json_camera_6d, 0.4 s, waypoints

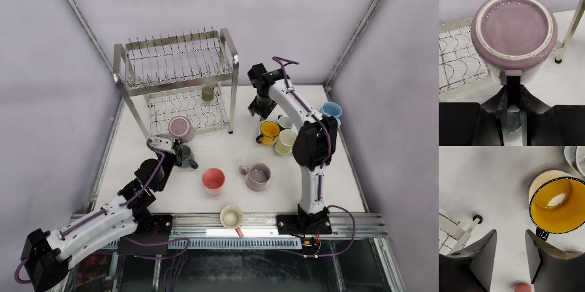R 169 -132 882, 17 17 97, 78 58 -24, 37. L -153 -9 759, 25 -81 53, 97 20 -14, 13. Camera 848, -2 -50 -87
{"right": {"position": [0.169, -0.132, 0.882], "rotation": [0.599, -0.800, 0.034, 0.782, 0.575, -0.240], "gripper": 0.037}, "left": {"position": [-0.153, -0.009, 0.759], "rotation": [-0.004, -0.548, -0.836, 0.969, 0.203, -0.138], "gripper": 0.013}}

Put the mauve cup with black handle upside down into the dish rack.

{"right": {"position": [0.185, -0.122, 0.883], "rotation": [0.594, -0.804, 0.029, 0.769, 0.557, -0.314], "gripper": 0.038}, "left": {"position": [-0.153, -0.009, 0.759], "rotation": [-0.004, -0.548, -0.836, 0.969, 0.203, -0.138], "gripper": 0.000}}
